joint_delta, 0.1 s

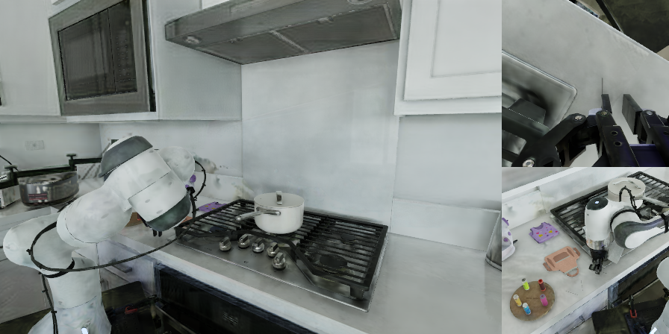R joints -70 66 111 -155 -62 103 33, 230 -275 24, -1 -1 -100, 61 79 -1, 16. Camera -811 -56 465, 82 -54 -17, -55 -84 -1

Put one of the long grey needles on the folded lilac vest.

R457525523483514482481499
